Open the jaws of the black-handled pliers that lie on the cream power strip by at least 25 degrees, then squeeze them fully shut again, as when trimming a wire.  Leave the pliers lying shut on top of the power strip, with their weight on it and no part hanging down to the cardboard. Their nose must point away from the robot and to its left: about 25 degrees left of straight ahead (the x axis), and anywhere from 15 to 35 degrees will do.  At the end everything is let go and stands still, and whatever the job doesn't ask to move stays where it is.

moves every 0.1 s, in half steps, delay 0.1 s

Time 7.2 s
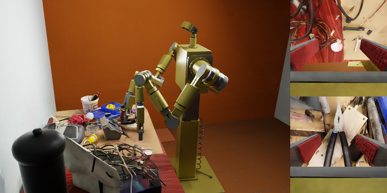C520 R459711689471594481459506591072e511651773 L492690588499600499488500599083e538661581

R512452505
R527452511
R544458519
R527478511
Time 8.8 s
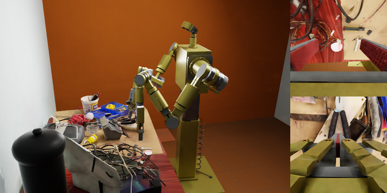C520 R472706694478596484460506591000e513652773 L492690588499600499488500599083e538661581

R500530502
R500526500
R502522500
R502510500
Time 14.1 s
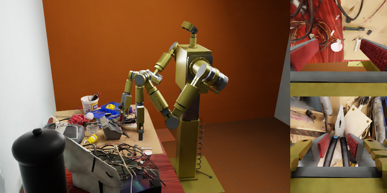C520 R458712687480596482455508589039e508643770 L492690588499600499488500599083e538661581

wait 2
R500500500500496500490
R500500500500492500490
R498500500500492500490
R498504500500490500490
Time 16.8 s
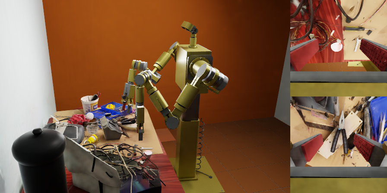C520 R465693689482596480449508585066e505640772 L492690588499600499488500599083e538661581

hold
hold
hold
hold
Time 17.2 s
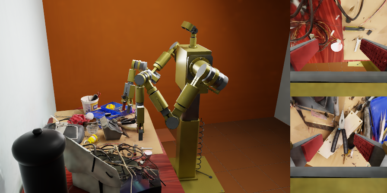C520 R464693690482596480449508585066e504639772 L492690588499600499488500599083e538661581

hold
hold
hold
hold
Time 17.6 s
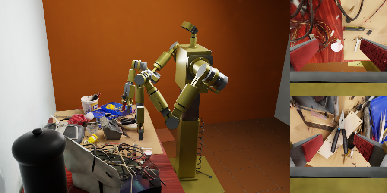C520 R464693690482596480449508585066e504639772 L492690588499600499488500599083e538661581

hold
hold
hold
hold
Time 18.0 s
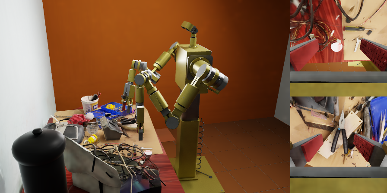C520 R464693690482596480449508585066e504639772 L492690588499600499488500599083e538661581

hold
hold
hold
hold
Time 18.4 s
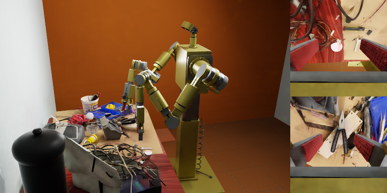C520 R464693690482596480449508585066e504639772 L492690588499600499488500599083e538661581

done
